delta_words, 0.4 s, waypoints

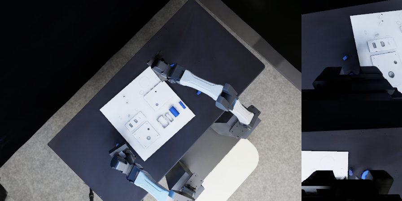R 71 1373 260, -29 90 33, 74 -1 67, 31. L -130 1397 -170, -30 83 48, 84 -1 55, 10. Camera 1428, 0 100 8, 100 0 0

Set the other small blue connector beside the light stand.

R tipaway 0 L down 5 near 6 tipaway 0 close 10
